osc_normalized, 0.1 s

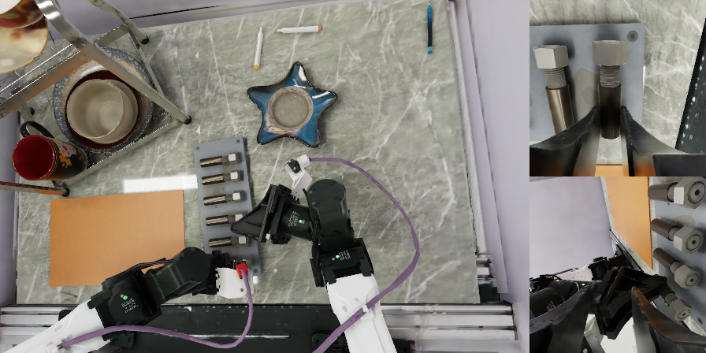R 268 -72 130, 20 92 -34, -13 -32 -94, 44. L 170 -9 45, 4 -52 -85, -99 -13 4, 20. Camera 304 -194 707, 10 15 -98, 3 -99 -14

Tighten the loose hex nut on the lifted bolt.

[0.000, 0.000, 0.000, 0.000, 0.000, 0.000, 0.01, -0.002, -0.001, 0.002, 0.002, -0.007, 0.001, 1.00]
